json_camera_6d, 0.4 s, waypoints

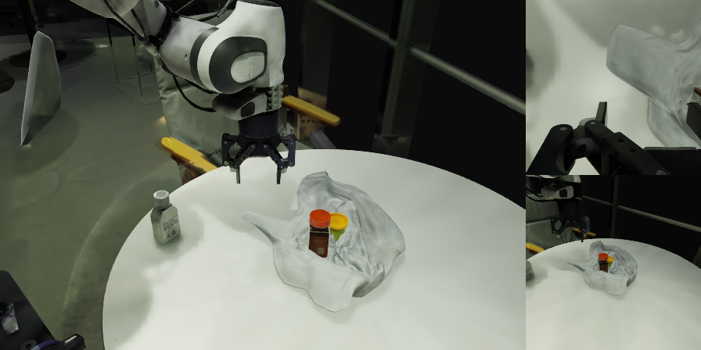R -9 11 887, -1 84 54, 100 0 1, 73. Camera 648, 0 -85 -53
{"arm": {"position": [-0.009, 0.011, 0.887], "rotation": [-0.010, -0.543, 0.840, 1.000, 0.001, 0.013], "gripper": 0.073}}

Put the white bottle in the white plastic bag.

{"arm": {"position": [-0.192, 0.004, 0.904], "rotation": [-0.221, -0.518, 0.826, 0.975, -0.117, 0.187], "gripper": 0.073}}
